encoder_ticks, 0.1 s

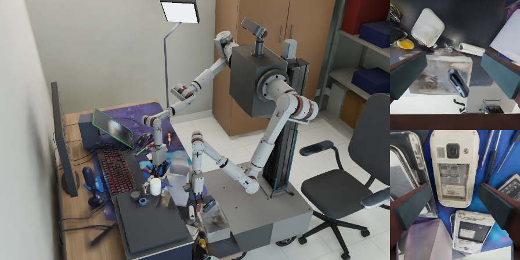R joints 159 -113 -121 -28 29 89 81, 559 102 19, 5 18 -98, -71 -68 -16, 69. L joints -115 -85 103 -113 -12 133 -18, 484 407 110, 5 1 -100, 0 -100 -1, 78. Camera 867 1476 1287, -28 -78 -56, -94 34 0
3857,762,668,1729,2375,3056,2973,69,744,1077,3225,757,1915,3565,1838,78

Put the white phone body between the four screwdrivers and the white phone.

3863,773,676,1680,2376,3102,2988,69,744,1077,3225,757,1915,3565,1838,78
